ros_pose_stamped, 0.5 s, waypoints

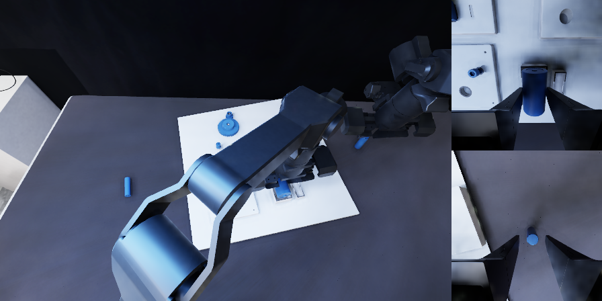R 469 -250 58, 20 0 -98, 0 -100 0, 35. L 336 -25 53, 4 1 -100, 25 -97 0, 29. Camera 118 70 538, 52 6 -85, 5 -100 -4
right_pose: {position: {x: 0.4687, y: -0.2498, z: 0.0581}, orientation: {x: -0.995, y: 0.002, z: -0.100, w: 0.002}}
right_gripper: {position: 0.0350}
left_pose: {position: {x: 0.3362, y: -0.0250, z: 0.0532}, orientation: {x: -0.992, y: -0.127, z: -0.019, w: 0.002}}
left_gripper: {position: 0.0285}

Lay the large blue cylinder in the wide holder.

right_pose: {position: {x: 0.4684, y: -0.2498, z: 0.0492}, orientation: {x: -0.995, y: 0.002, z: -0.101, w: 0.002}}
right_gripper: {position: 0.0355}
left_pose: {position: {x: 0.3360, y: -0.0254, z: 0.0495}, orientation: {x: -0.992, y: -0.125, z: -0.021, w: 0.003}}
left_gripper: {position: 0.0191}
